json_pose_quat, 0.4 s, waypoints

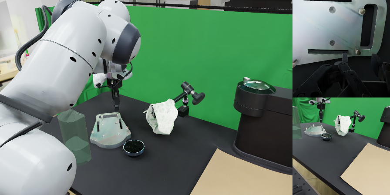R 602 377 94, 0 1 -100, 63 78 1, 40. Camera -87 -360 635, 71 55 -44, 62 -79 0
{"arm": {"position": [0.602, 0.377, 0.094], "rotation": [0.000, -0.334, -0.943, -0.007], "gripper": 0.040}}

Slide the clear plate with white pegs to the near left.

{"arm": {"position": [0.606, 0.379, 0.035], "rotation": [-0.001, -0.334, -0.943, 0.001]}}
